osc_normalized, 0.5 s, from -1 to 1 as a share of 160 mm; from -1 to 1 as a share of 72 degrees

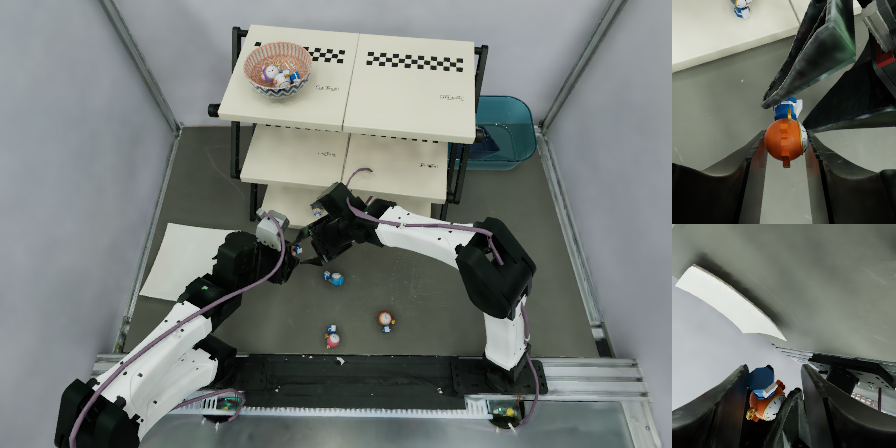R 258 130 114, 13 59 -80, -74 -47 -47, 42. L 236 156 127, 70 -50 -51, -50 -85 16, 29. Camera -145 21 958, 49 3 -87, 2 -100 -3

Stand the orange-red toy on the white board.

[-0.475, -0.194, -0.099, -0.198, -0.015, 0.249, 0.02, -0.022, 0.521, 0.027, 0.207, -0.006, -0.022, 1.00]
